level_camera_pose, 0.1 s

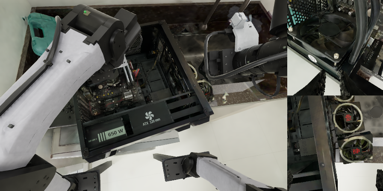R 233 314 218, -8 90 43, 99 2 15, 94. L -147 382 250, -51 79 35, 33 55 -76, 19. Camera 613, 7 93 37, 100 -7 0
R558578304492590543599502515094 L463595312449579535533555424019

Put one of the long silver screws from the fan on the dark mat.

L464597314448576537528557423019
